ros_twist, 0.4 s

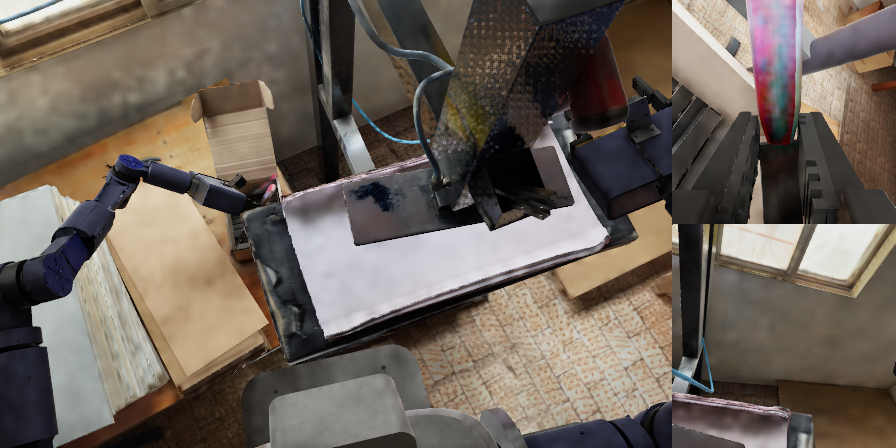R 414 -411 676, 93 1 -36, 13 -94 31, 82. L 578 82 152, -23 -76 -61, -62 -37 69, 12. Camera 122 -1 1273, 32 -7 -94, -21 -98 0

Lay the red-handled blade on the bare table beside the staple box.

right_twist: {linear: {x: 0.000, y: 0.000, z: 0.000}, angular: {x: 0.00, y: 0.00, z: 0.00}}
right_gripper: {position: 0.082}
left_twist: {linear: {x: -0.211, y: -0.089, z: -0.060}, angular: {x: -0.44, y: -0.56, z: -0.21}}
left_gripper: {position: 0.000}
